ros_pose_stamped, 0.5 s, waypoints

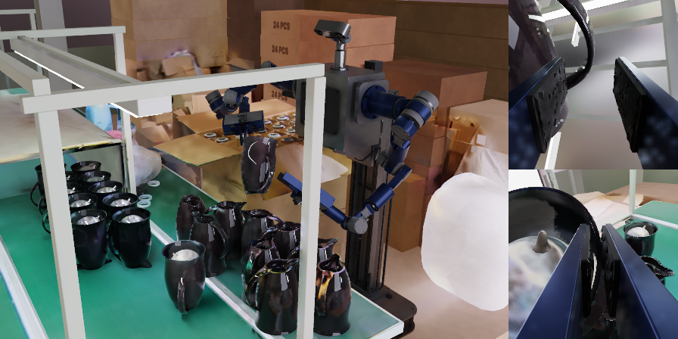R 371 -76 409, 55 81 -23, 80 -58 -15, 6. L 323 106 315, 70 -33 63, 13 93 35, 31. Camera 1330 1418 946, -52 -78 -34, -83 56 0
right_pose: {position: {x: 0.3708, y: -0.0758, z: 0.4086}, orientation: {x: -0.719, y: -0.314, z: -0.524, w: 0.332}}
right_gripper: {position: 0.0062}
left_pose: {position: {x: 0.3227, y: 0.1060, z: 0.3152}, orientation: {x: 0.187, y: 0.388, z: 0.011, w: 0.902}}
left_gripper: {position: 0.0315}

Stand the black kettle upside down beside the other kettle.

right_pose: {position: {x: 0.4606, y: -0.0793, z: 0.4410}, orientation: {x: -0.766, y: -0.199, z: -0.535, w: 0.295}}
right_gripper: {position: 0.0000}
left_pose: {position: {x: 0.3162, y: 0.1097, z: 0.3092}, orientation: {x: 0.187, y: 0.388, z: 0.012, w: 0.902}}
left_gripper: {position: 0.0319}
